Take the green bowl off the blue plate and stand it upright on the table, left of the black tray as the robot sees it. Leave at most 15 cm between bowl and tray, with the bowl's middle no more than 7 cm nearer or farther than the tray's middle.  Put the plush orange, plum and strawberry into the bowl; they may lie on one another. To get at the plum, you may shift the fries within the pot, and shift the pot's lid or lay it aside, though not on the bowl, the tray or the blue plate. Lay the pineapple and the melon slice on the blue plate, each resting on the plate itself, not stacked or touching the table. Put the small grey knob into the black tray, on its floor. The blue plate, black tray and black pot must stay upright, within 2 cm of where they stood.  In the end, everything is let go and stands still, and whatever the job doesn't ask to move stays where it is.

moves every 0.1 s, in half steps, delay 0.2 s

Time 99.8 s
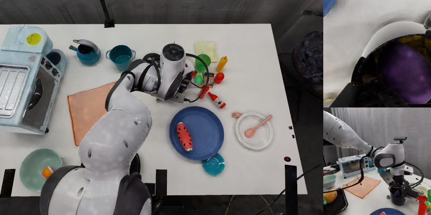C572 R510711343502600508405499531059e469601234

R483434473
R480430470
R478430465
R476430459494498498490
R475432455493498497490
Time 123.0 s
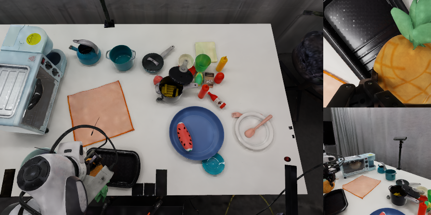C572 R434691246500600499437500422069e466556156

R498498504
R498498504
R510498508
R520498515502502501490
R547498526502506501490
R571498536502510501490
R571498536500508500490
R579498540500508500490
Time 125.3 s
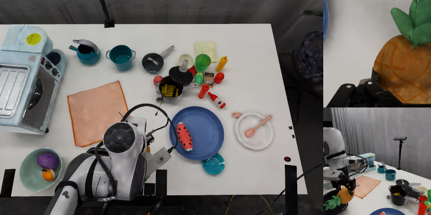C572 R479690267502600501421502439069e467557170

R568500535497506503490
R569500538496506505490
R575500542496506505490
R563500537498504506490
R567502537498504506490
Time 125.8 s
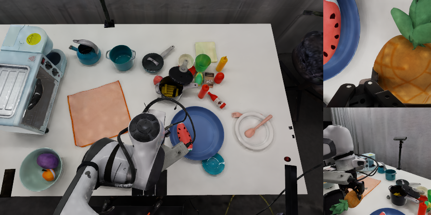C572 R494689273502600501417502444069e467558178

R568502539498504506490
R577500543498506506490
R564500538497504503490
R566500539497504503490
R567500541498504504490
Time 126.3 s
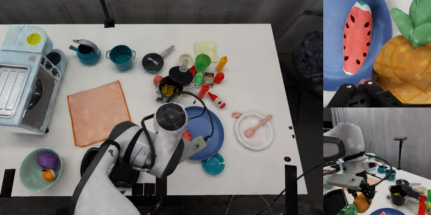C572 R508689279502600501415502448069e467560187

R576500547498504506490
R564500540498504506490
R567500541498502506490
R568500546500502506490
R576500551500504506490
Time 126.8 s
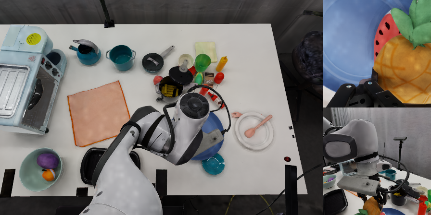C572 R522689285502600500413502452069e468564196

R562500543500502506490
R564506544500502504490
R564514549
R562516550501502507490
R556538547501500507490
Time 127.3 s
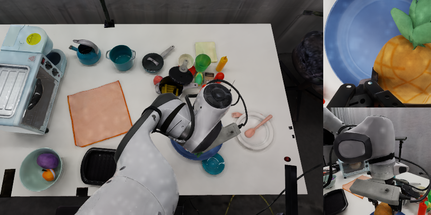C572 R536689290503600499411502455069e471570205

R547558543501500507490
R528554536501498507490
R514560530501498507490
R502556527502496505490
R496550524505496504490
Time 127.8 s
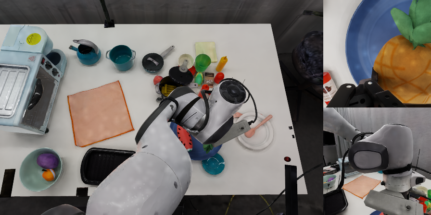C572 R546697295502600498410501457069e476577214

R497538523507496505490
R497532523507498503490
R498526521507498503490
R498522521507498503490
R496520520507498503490
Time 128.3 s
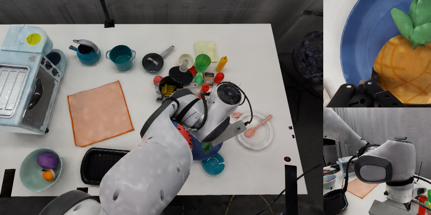C572 R546706295501600496410500456069e477582219

R496518520507498503490
R497512518507498503490
R497512518507496505490
R496514520508496506490
R496510520509498504490
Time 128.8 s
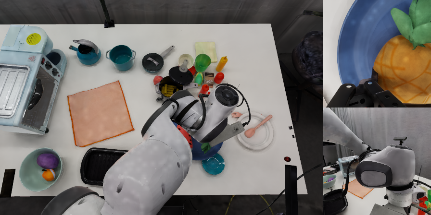C572 R546709295502600496410500456069e478584220

R497506518507498503490
R497504518507498503490
R495502517507498503490
R495502517507498503520
R495502517507498503520
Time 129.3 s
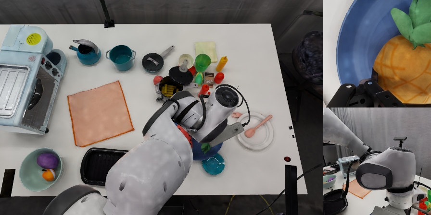C572 R547711296501600496410500456069e478585221

R496502516506498502520
R498500510504498502513
R500500506
hold
hold
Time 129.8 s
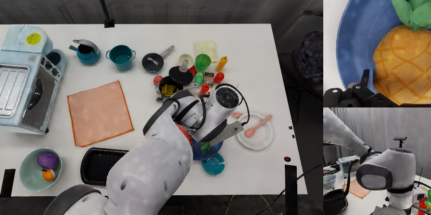C572 R546711298500600499410500455089e479585221

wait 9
R501488498
R501476498
R501444498
R500414496
R489378495
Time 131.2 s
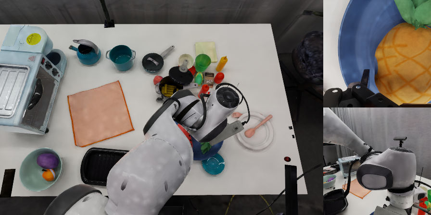C572 R546710299500600500411500455089e479584220

R481352494
R458368506494500500481
R438396518493500495481
R435432520490500494484
R428464526489498489494
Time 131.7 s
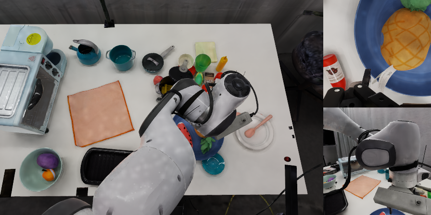C572 R545691303500600503412501453081e477579216

R430484533488498486500
R430490538490496483500
R450492527491498485500
R452494532492498484500
R454496537491498481500
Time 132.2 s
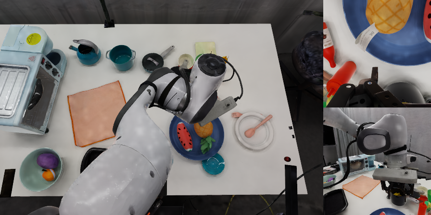C572 R531685312504600502414504449070e471577215

R448498547492496477500
R458498539493498480500
R454498542493496480500
R455498546494496478500
R450496553493494475500
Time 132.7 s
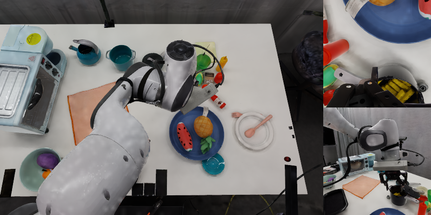C572 R519685320512599500418510444070e465578217

R461496542494496478500
R456496542494496478500
R455494544494498478500
R450492551493496475500
R461492540493498480500
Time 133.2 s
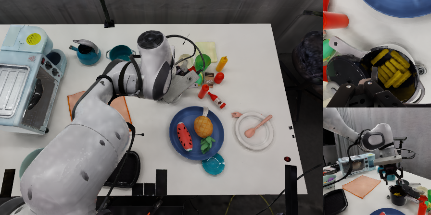C572 R509685329520598501422516439070e460582221

R456492542493498480500
R455492546494498478500
R450492553495498476500
R461492542496500479500
R461502547495502481500
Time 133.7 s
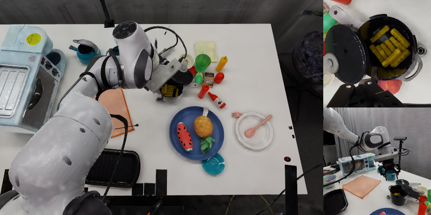C572 R498685339528596501428522434070e455588226

R466508549494502482500
R471510553496502483500
R481508544496504483500
R491514537498504484500
R501518529499506487500
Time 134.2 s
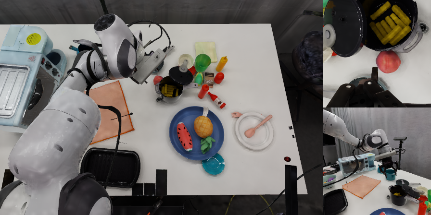C572 R488687348533594501432525431070e451596231

R507518525498506488500
R511514520498508490500
R511510515499508491500
R509506515499508493500
R509504510499508493500
